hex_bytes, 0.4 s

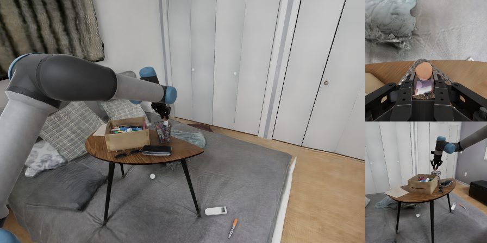R -114 418 1004, 20 93 31, 80 3 -60, 24. Camera 572, -1 41 91, 100 2 0

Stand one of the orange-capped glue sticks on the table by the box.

8587F86EB7E97B27EAFFF
